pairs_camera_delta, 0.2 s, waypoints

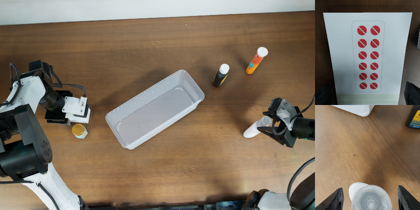R 328 54 797, -62 -8 78, 50 -81 31, 50. L -315 33 927, 11 37 92, -8 93 -36, 70. Camera 893, 0 -36 -93

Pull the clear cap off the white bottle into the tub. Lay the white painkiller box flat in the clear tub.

R: position x=+0 y=+1 z=+0 rotation rx=+0.1 ry=+0.5 rz=-0.2 grip=-5 | L: position x=+0 y=+1 z=+0 rotation rx=-0.1 ry=+0.1 rz=-0.1 grip=-10
